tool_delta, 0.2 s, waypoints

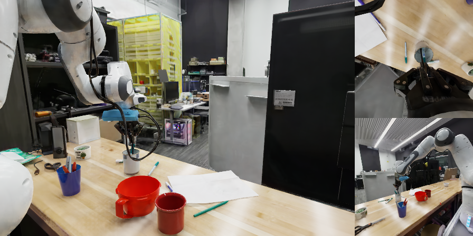R -199 294 916, 8 97 22, -98 4 19, 7. Camera 442, 0 21 98, 100 1 0

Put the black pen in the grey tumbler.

R502500504501500500493
